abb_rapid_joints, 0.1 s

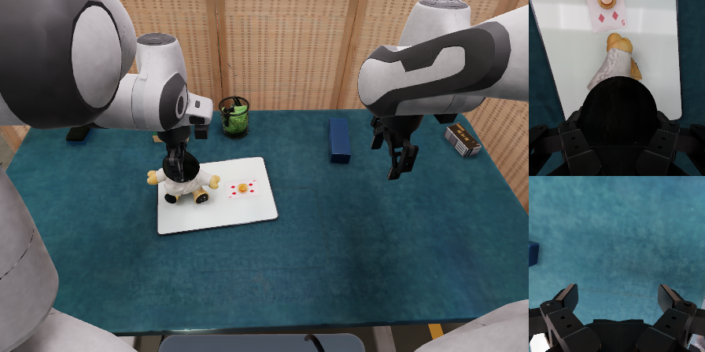R joints 23 -14 -23 -144 -7 130 40, 440 -248 215, -1 0 -100, -98 -19 1, 85. L joints -19 9 13 -137 -3 145 40, 502 206 116, 0 1 -100, -100 -4 0, 63. Camera -111 13 769, 67 -1 -74, 1 -100 2
T_ROB_R: MoveAbsJ [23.3,-14.0,-22.7,-143.9,-7.0,130.4,39.7], vmax, fine, tool0;
T_ROB_R: g_MoveTo 84.8;
T_ROB_L: MoveAbsJ [-18.6,8.8,13.5,-136.6,-3.0,145.1,39.9], vmax, fine, tool0;
T_ROB_L: g_MoveTo 63.2;

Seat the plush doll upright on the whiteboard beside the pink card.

T_ROB_R: g_MoveTo 85.0;
T_ROB_L: MoveAbsJ [-18.5,9.7,13.3,-136.9,-3.7,146.3,40.5], vmax, fine, tool0;
T_ROB_L: g_MoveTo 34.2;
